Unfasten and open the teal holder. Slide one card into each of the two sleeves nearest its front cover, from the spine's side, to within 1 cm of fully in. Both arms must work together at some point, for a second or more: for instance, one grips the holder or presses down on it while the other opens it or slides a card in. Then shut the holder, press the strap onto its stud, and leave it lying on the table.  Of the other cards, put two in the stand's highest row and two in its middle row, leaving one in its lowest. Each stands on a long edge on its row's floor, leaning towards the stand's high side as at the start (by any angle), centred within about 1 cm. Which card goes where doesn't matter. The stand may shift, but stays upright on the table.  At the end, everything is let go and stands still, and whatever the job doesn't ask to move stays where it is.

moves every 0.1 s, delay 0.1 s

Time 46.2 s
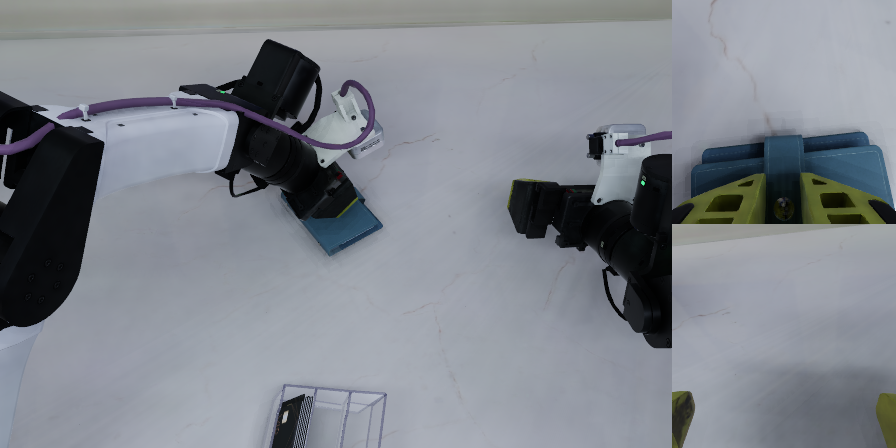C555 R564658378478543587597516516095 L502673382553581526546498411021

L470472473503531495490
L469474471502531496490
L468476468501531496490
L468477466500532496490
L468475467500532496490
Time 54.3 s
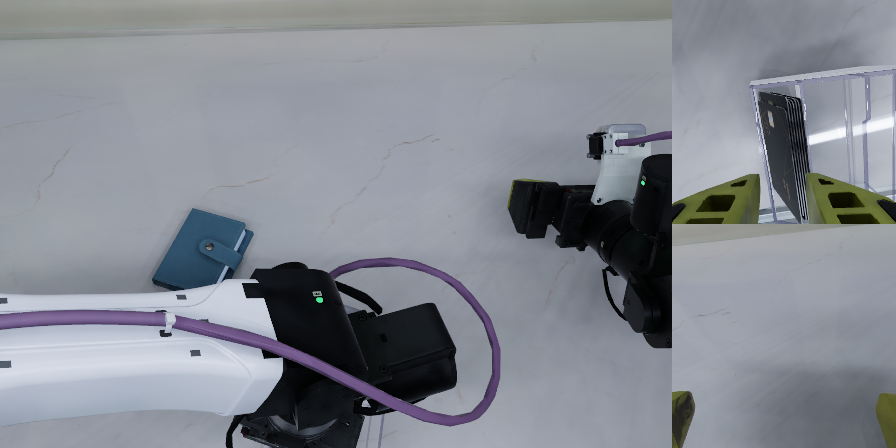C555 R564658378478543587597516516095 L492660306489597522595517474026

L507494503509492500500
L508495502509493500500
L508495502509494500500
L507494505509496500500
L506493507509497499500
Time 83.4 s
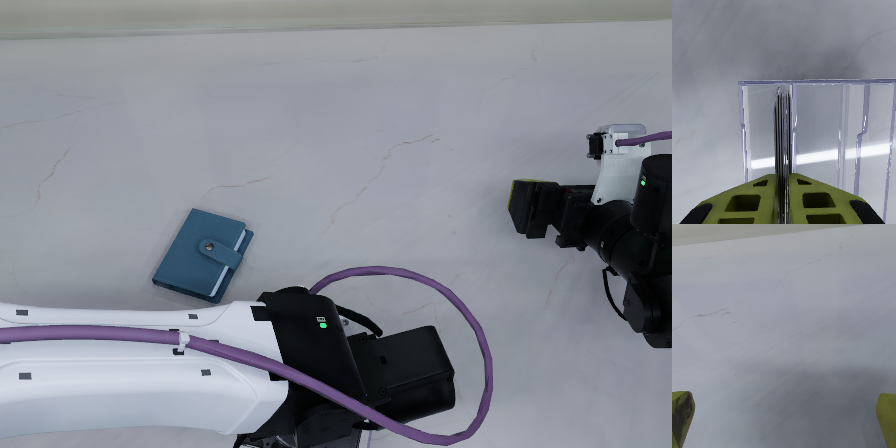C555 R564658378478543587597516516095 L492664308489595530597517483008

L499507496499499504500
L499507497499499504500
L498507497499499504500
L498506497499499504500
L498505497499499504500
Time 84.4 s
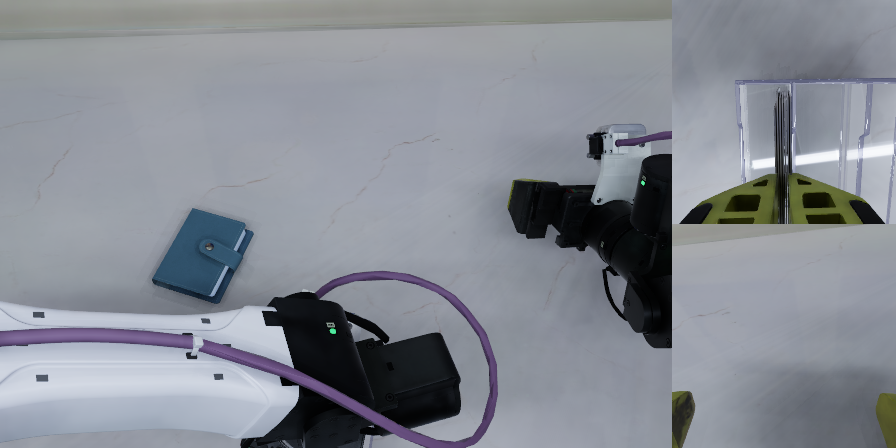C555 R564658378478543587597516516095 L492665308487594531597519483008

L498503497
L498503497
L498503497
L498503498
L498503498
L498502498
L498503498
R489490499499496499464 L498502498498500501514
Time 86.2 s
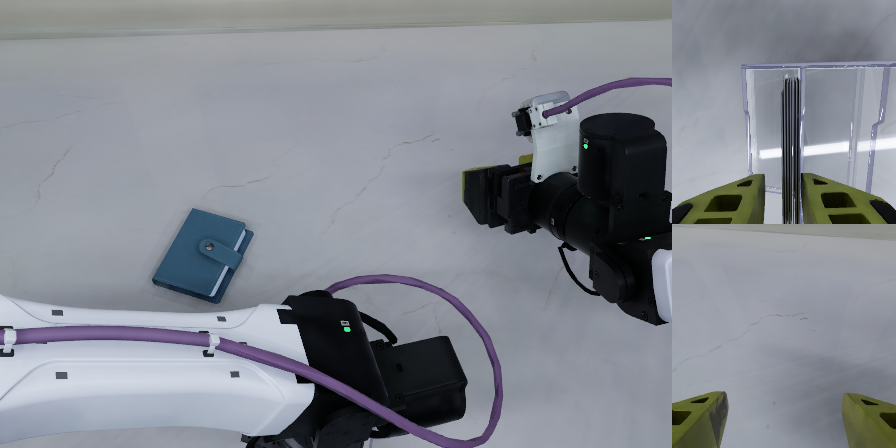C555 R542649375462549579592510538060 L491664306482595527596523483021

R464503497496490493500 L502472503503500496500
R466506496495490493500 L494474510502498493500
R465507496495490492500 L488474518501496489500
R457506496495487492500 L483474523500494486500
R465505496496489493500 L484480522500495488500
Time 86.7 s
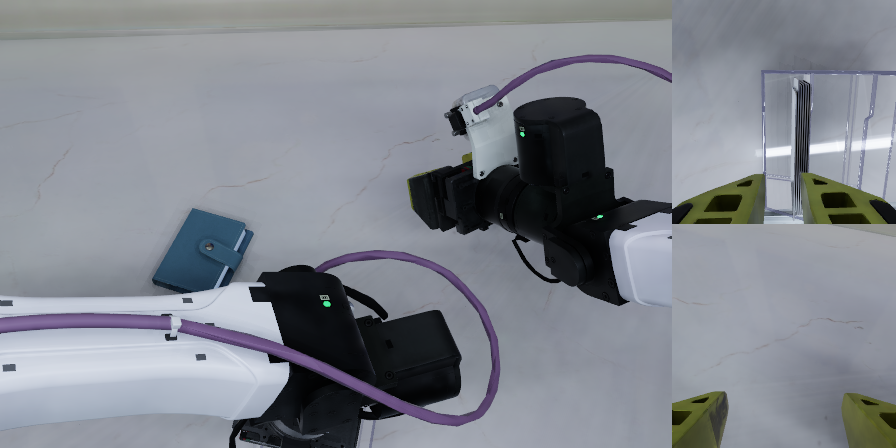C555 R526648373454554571586507551060 L489658308486595526597518487021

R466505495496490493500 L488488522500497487500
R463506494496489492500 L490494523500498485500
R455506494495487492500 L487495527500496483500
R464506495496489493500 L494491525502497484500
R466507494496490492500 L497490525503498483500
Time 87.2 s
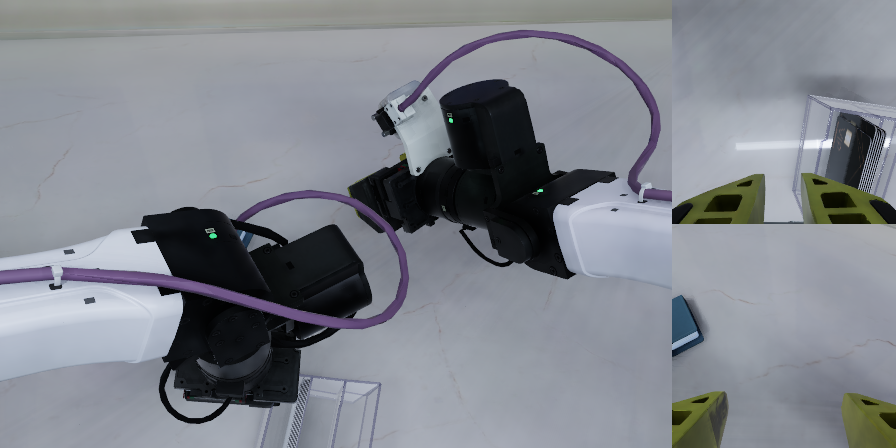C555 R509648372447558561577503564060 L479656316494597522600507498021

R464508493495489492500 L496491526503498482500
R456507492495487491500 L490492530502497481500
R464507493495489493500 L494490526503498483500
R466508491495488492500 L497490526504499483500
R464510491494488492500 L496490527504499482500
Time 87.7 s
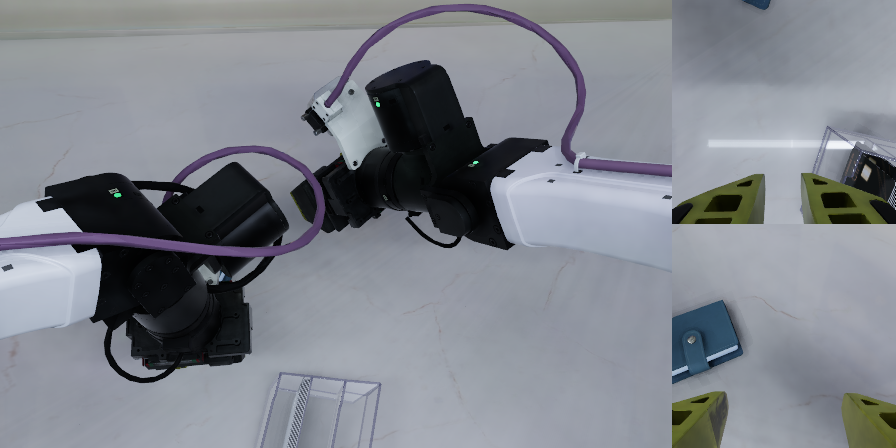C555 R495648371443563553568501573060 L472656323505598519599493508021

R456510490494486491500 L491490531504497481500
R463510488495487492500 L495489527505499483500
R464511486494486492500 L497488527506500483500
R464512486493486492500 L496488528506500482500
R456511487493484492500 L490488533506498481500
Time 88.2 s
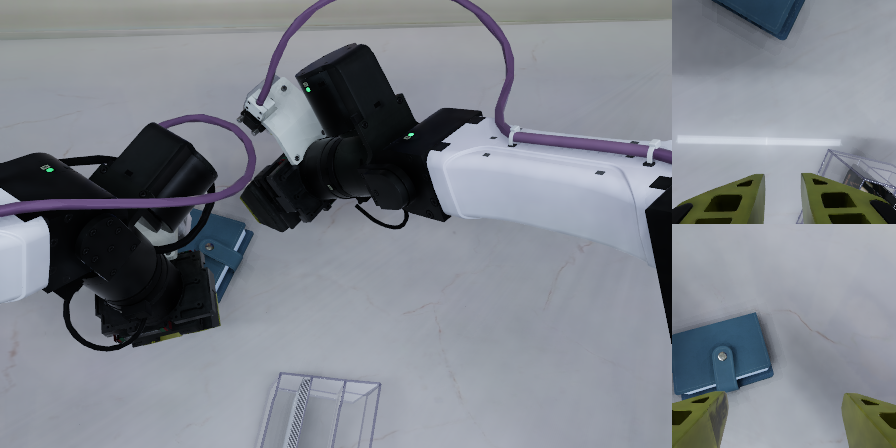C555 R480648370441568544559498581060 L465657330518597517596479518021

R463512484493486493500 L494487529507499484500
R468520482493487493500 L493486532507499482500
R471528483493488492500 L489487536507498480500
R475528486494489493500 L487489535506497482500
R481536486494492495500 L486491537506497481500
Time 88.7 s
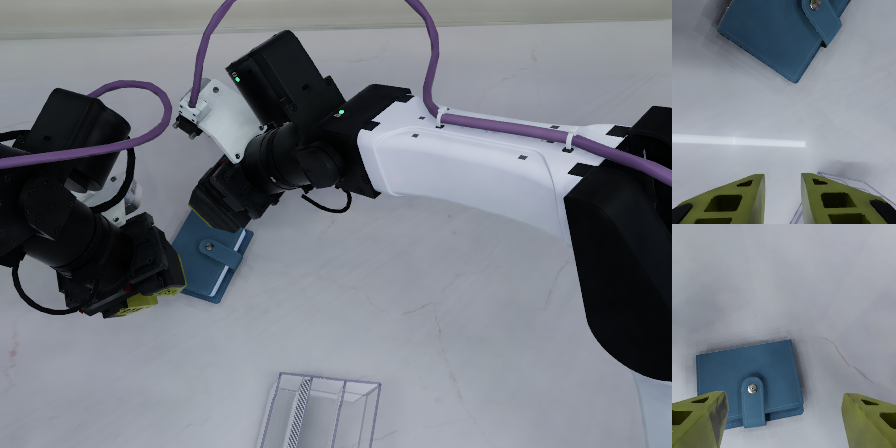C555 R466650369440572535548497588060 L457656338533593519588463530021

R487540486495494496500 L488490539506497480500
R490536488496495497500 L489488538508498481500
R491529490497496498500 L490490539510498483500
R493520490498496499500 L495491536511501485500
R494515491498496500500 L495493535511501487500
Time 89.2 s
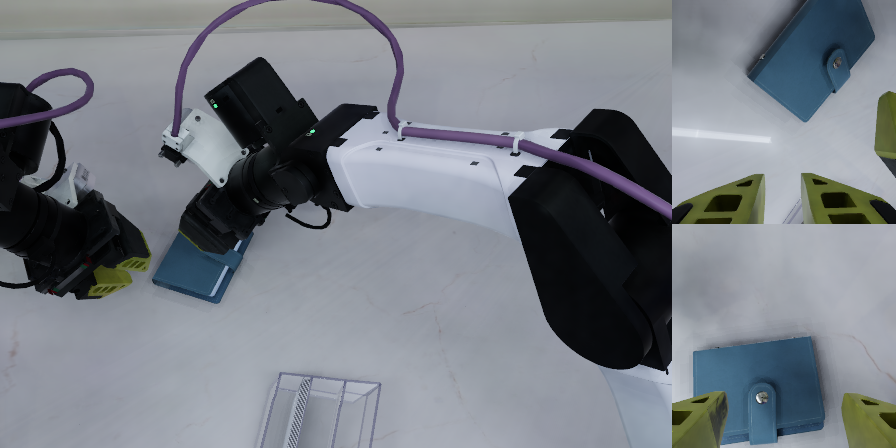C555 R463659368442575531545498589060 L449659346547587519576450542021

R495514491498496499500 L496496531512502491500
R495515490498496499500 L499496527513503494500
R496515490497496499500 L500496524513504496500
R496515490497497499500 L500499520511503497500
R498512493498498499500 L498501518510503497500
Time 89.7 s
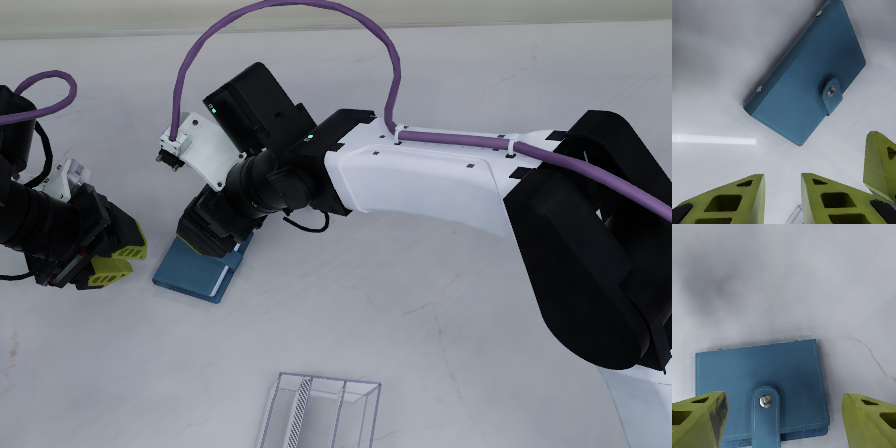C555 R462660367441575530544498590060 L448661351552583521571444542021

R499506496 L498502516509503498500
L497503514509503498500
R499497501 L498503513508502498500
R500497501 L498501512508502498500
R500498501 L498498512508502498500
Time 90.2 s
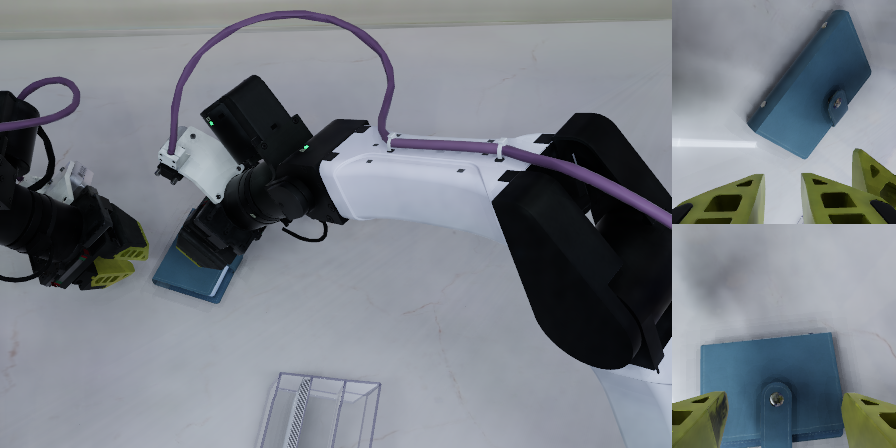C555 R462663365441576528542499591060 L447665352552582522571444541021

L498496512508502498500
R500498501 L498495511508502498500
L499496511508502498500
L499496511508502498500
L499496509507502498500
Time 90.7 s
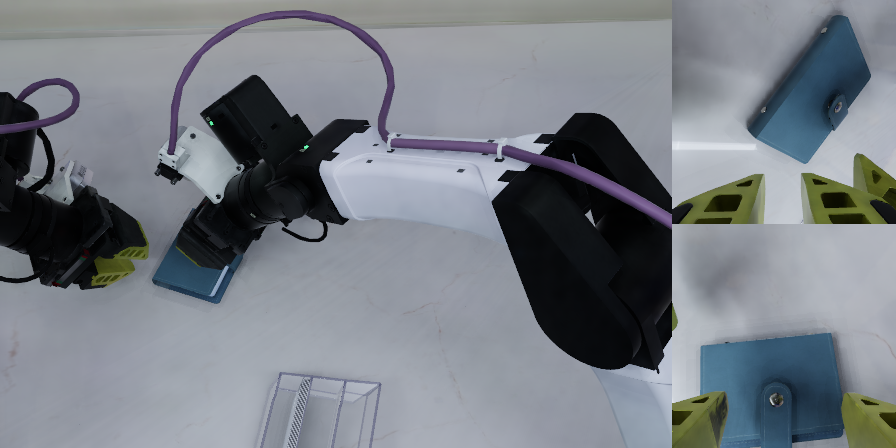C555 R462663365441576528542499591060 L447665353553582523571442540021

L500496507505502498500
L500497504503501499500
L501499501
hold
hold
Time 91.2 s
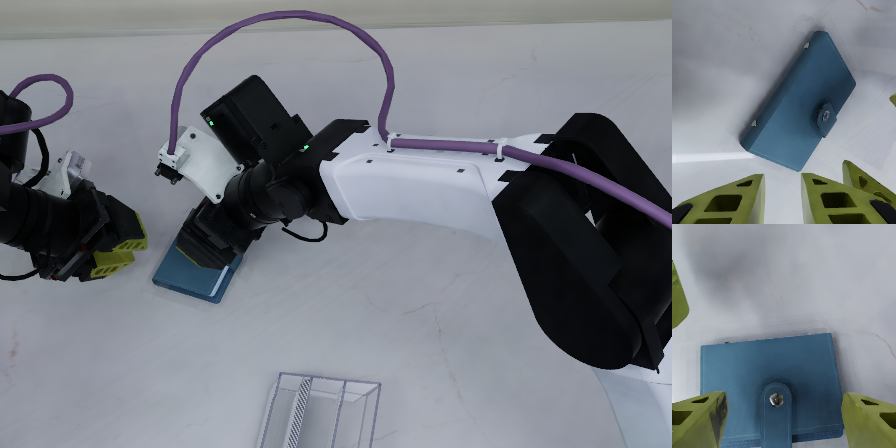C555 R462663365441576528542499591060 L447664355555579527571439536021

hold
hold
R498507499500499500490
R497513498500499500490
R496518498500498500494
R496523496
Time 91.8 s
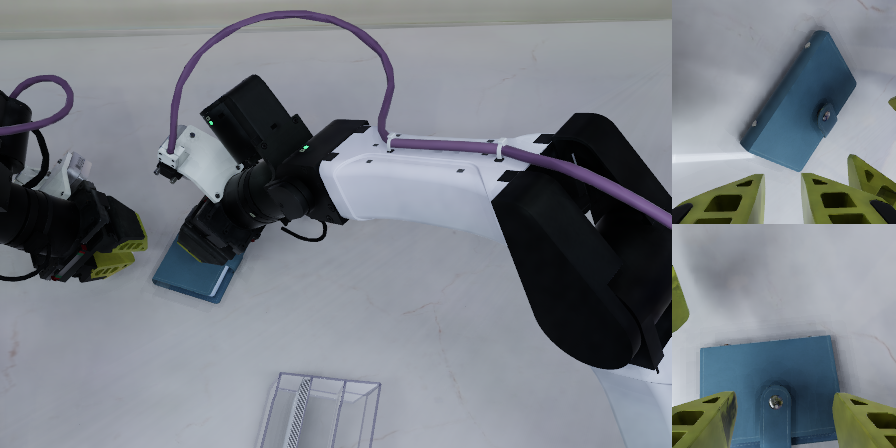C555 R461663365440575528542499591050 L447664355555579527571439536021

R497526495
R498524494
R498520495
R499518496
R500518496
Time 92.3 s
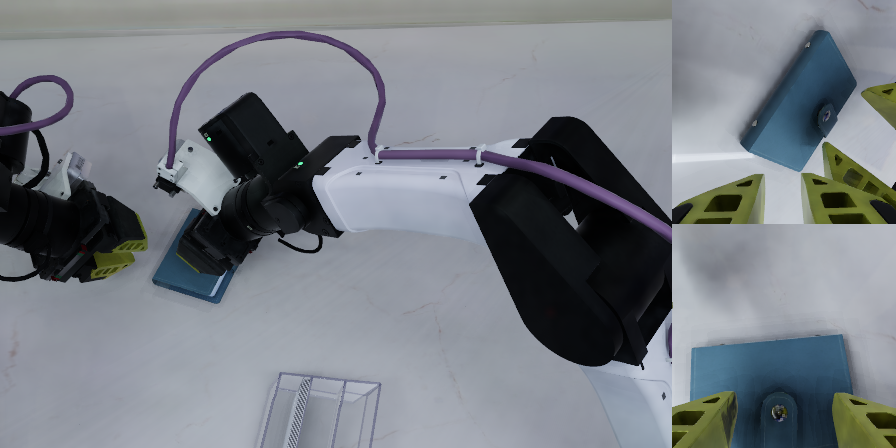C555 R460668365440575528541499591050 L447664355555579527571439536021

R501520496
R501518496
R501515496
R501512496
R501511496
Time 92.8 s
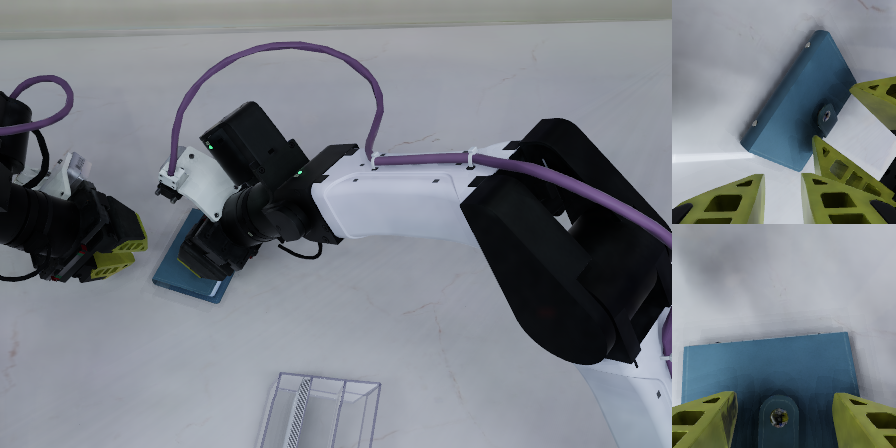C555 R460670365440575528541499591050 L447664355555579527571439536021

R501511496
R501511495
R501510496
R501508496
R500503498
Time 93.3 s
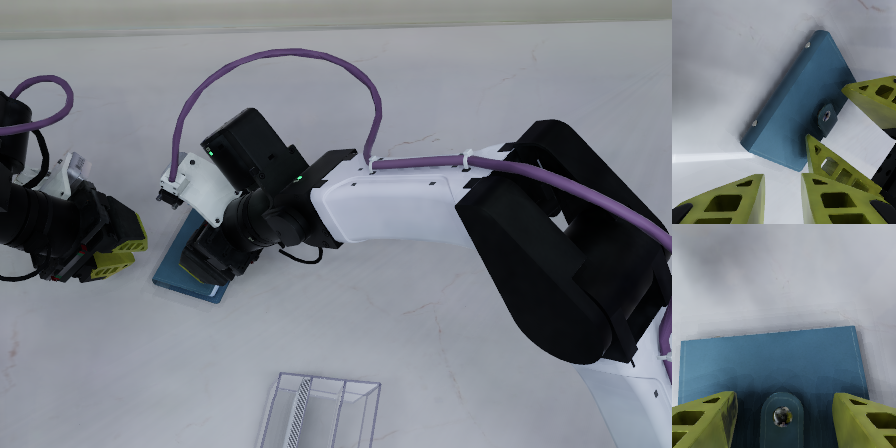C555 R460672364441576527541499591050 L447664355555579527571439536021

hold
hold
R500499500500499500460 L506505502500500500478
R500499500500499500460 L513510505499500500478
R500499500500500500468 L518515508500500500493
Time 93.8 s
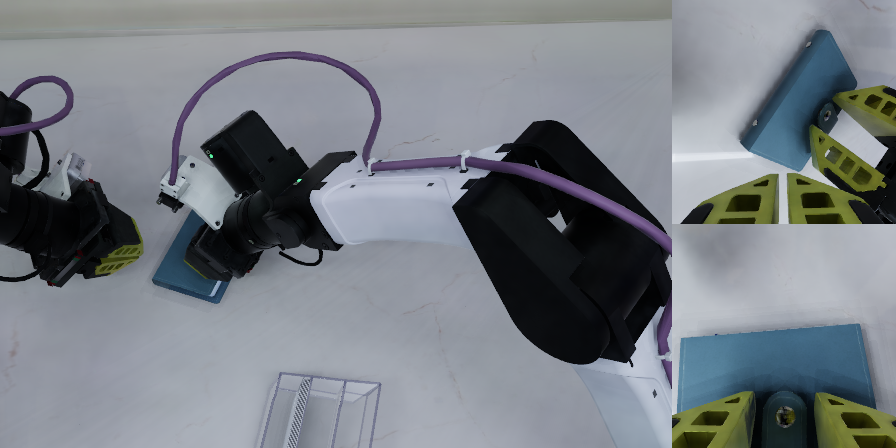C555 R460673364441576527540499591026 L447664355555579527571439536004

R501499500499500500480 L520519511
R501499500499500500480 L513518511
R501499500499500500480 L509517511
L508514512
L509515511
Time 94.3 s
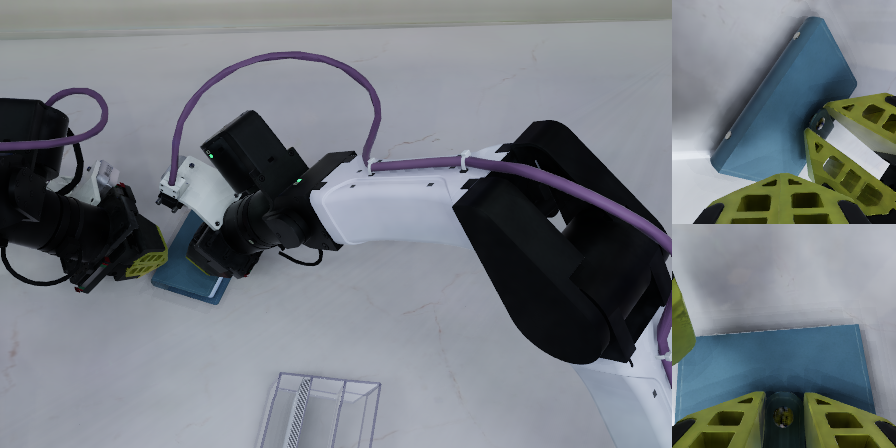C555 R460673364440576526540500592020 L454668356556579525570439536000

L506513509
L503513508
L501514508
L502514507
L502515507
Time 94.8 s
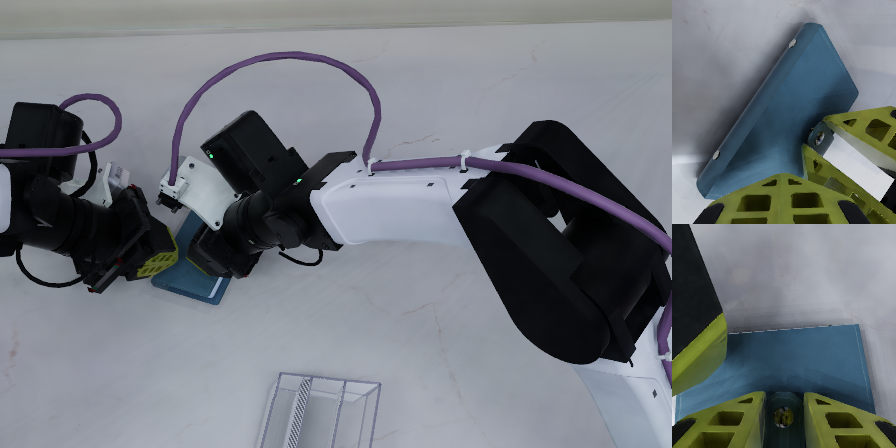C555 R460673364440576526540500592020 L455671358556579526570439537000

L503515507
L502514507
L501512506
L501509505
L501508505
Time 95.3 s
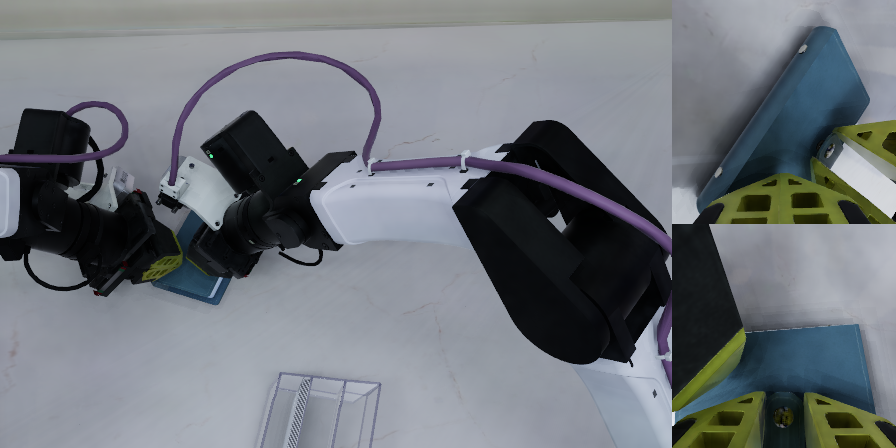C555 R460673364440576526540500592020 L456673358556579526570439537000

L501508504
L501509504
L500507503
L501504501
L501504501
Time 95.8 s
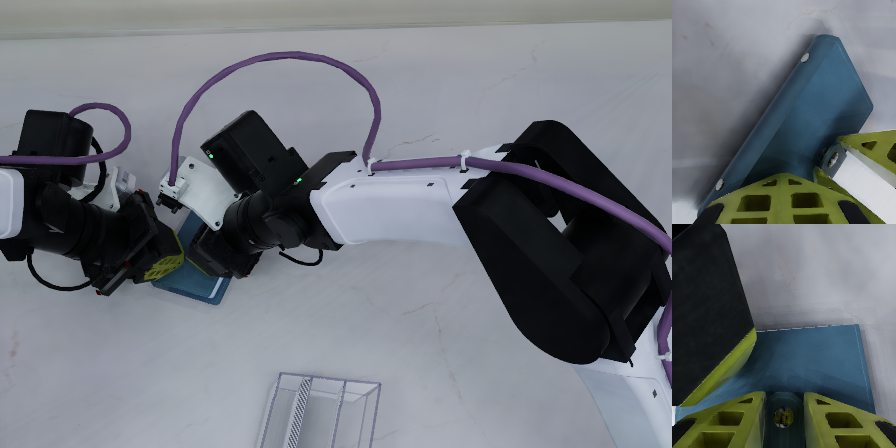C555 R460673364440576526540499592020 L456674359555579527570439536000

L500504501
L500504500
L500503500
L500503500
L500503500
L500503500
L500503500
L500504500
L500503500
R500496500503500508490 L500504499
R501493500506500516490 L500504499
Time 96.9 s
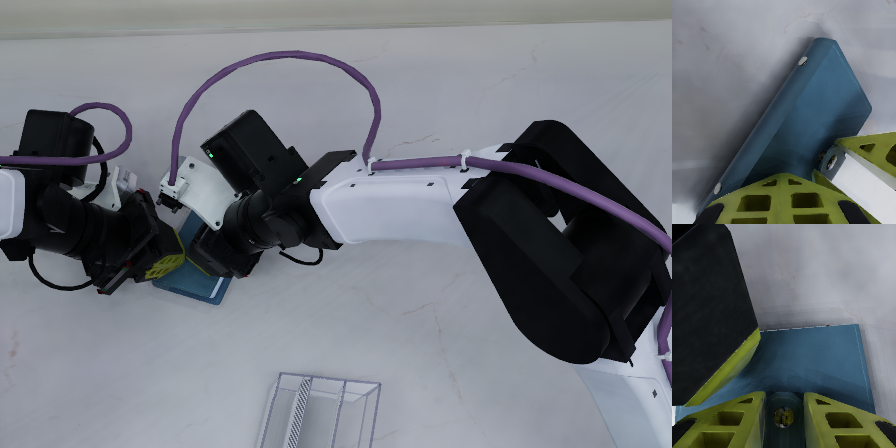C555 R460673364440576526540500592020 L456674360555579527570439536000

R501490498508500524490 L499503499
R501488497509500527490 L499504499
R502487497510500528490 L499503499
R502487497510500529490 L499503499
R503488496507500522490 L499503499
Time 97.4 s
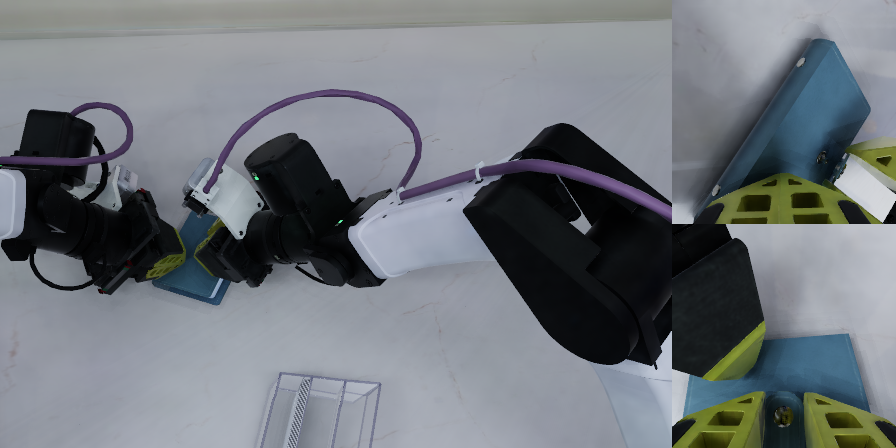C555 R461670363423556532540502592020 L456674360555579528570438535000

R504489496505499514490 L499503499
R505493496503499509490 L498503498
R506494495502498507490 L497503498
R505495495502498506490 L497503498
R504495495502498505490 L496503498
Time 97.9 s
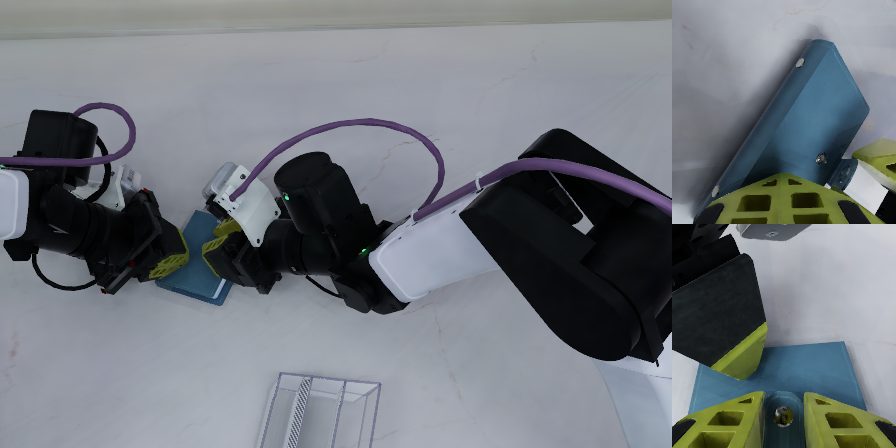C555 R463669363418546535540503591020 L457674360556578527570438534000

R503495495501499505490 L495503498
R503496496501499504490 L495503498
R503496496501499504490 L496503498
R503496496501499504490 L497503498
R502496496501499504490 L497503498
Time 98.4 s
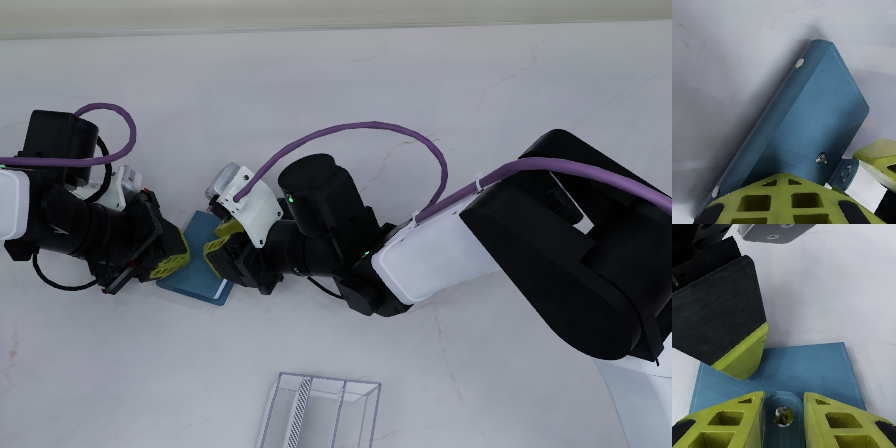C555 R463669363417544535540504591020 L458674360557578527570437534000

R501496497501498503490 L496503498
R500496497 L496503499
R500497497 L496503499498499502500
R499498497 L495503499498499503500
R499498498 L495503499499499503500
